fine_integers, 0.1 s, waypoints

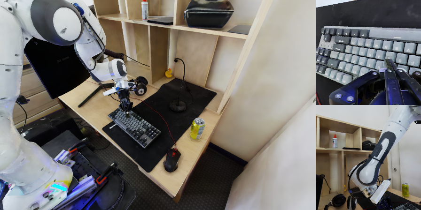R 442 17 52, -41 -50 -76, -7 85 -53, 0. Camera 94 -467 628, 61 44 -65, 58 -81 -1
44226,1691,5166,-728,-26014,7623,0

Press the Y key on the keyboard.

44360,1162,5131,-314,-26276,7739,10
